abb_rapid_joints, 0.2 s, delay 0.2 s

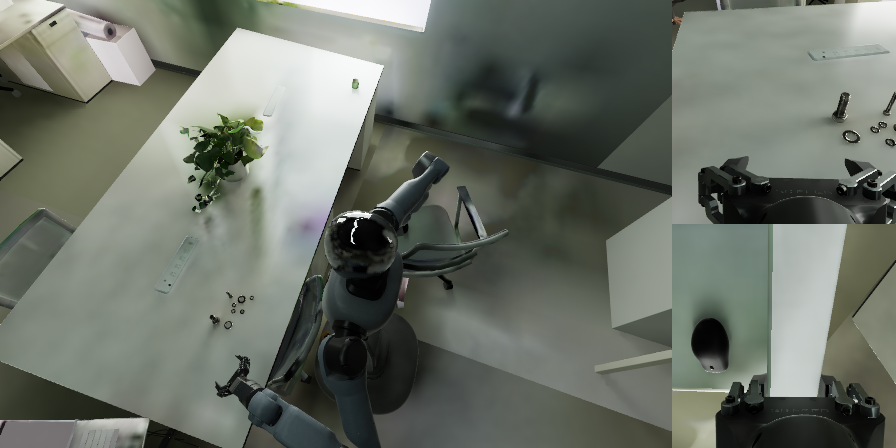R joints -145 24 36 95 -56 -20 -11, -18 -624 -128, 19 -37 -91, 89 46 0, 51. L joints 103 -42 -55 -126 -50 35 5, 411 322 133, 75 -24 -61, -29 -96 3, 103. Camera -28 362 1448, 15 -49 -86, -96 -29 0
T_ROB_R: MoveAbsJ [-145.0,24.1,36.1,94.7,-56.1,-19.6,-10.7], vmax, fine, tool0;
T_ROB_R: g_MoveTo 50.8;
T_ROB_L: MoveAbsJ [103.1,-41.8,-55.2,-126.1,-50.0,35.0,5.1], vmax, fine, tool0;
T_ROB_L: g_MoveTo 103.2;

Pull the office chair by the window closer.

T_ROB_R: MoveAbsJ [-144.9,24.0,36.0,94.8,-56.5,-20.3,-10.8], vmax, fine, tool0;
T_ROB_R: g_MoveTo 63.6;
